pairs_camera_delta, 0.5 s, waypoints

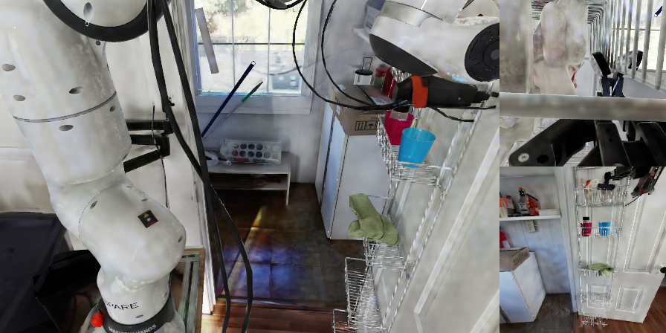R 355 -269 688, 17 -38 91, -99 -5 16, 15. Camera 669, 1 -84 -54

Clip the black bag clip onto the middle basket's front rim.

position x=-50 y=-21 z=-15 rotation rx=+0.3 ry=+0.5 rz=+0.6 grip=-15
